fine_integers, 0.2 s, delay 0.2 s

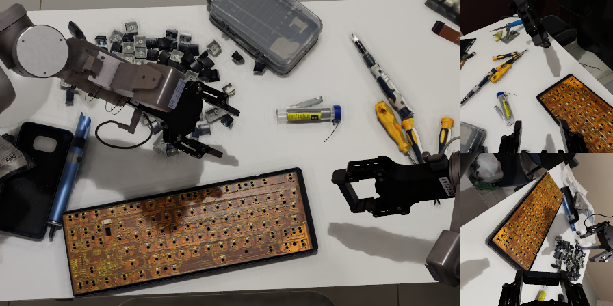R 298 -179 137, 4 81 -58, 51 48 71, 51. L 386 -10 141, -29 -81 -52, -90 41 -15, 52. Camera 100 -12 1084, 26 -1 -97, -4 -100 0
29754,-17862,13709,-7255,-25161,-13182,5110,38577,-997,14107,11258,-19244,8106,5219

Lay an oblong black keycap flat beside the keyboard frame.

28410,-18691,12218,-8107,-24953,-6926,4090,41042,2232,12875,12287,-23335,5024,5334
